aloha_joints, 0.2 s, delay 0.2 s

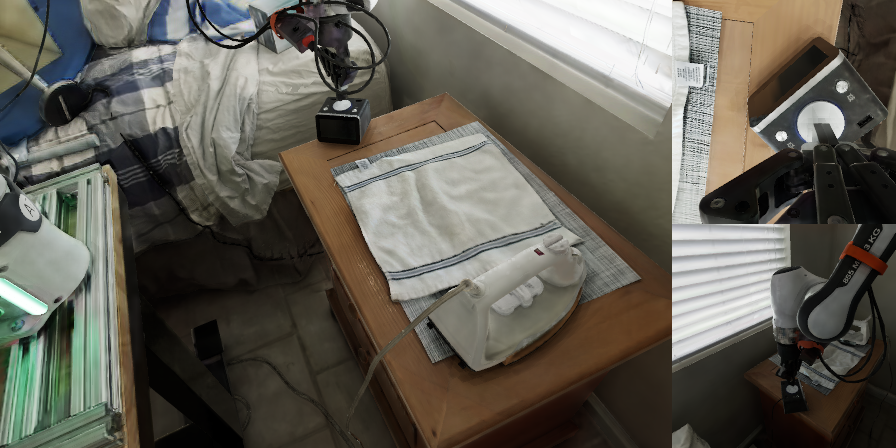R joints 20 41 3 -111 -5 151 23, 559 242 98, 0 0 -100, -9 100 0, 0. Camera 293 -495 557, 18 66 -73, 91 -40 -14
[0.355, 0.709, 0.050, -1.936, -0.089, 2.637, 0.398, 0.00]

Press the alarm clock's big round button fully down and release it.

[0.361, 0.754, 0.046, -1.931, -0.093, 2.676, 0.405, 0.00]
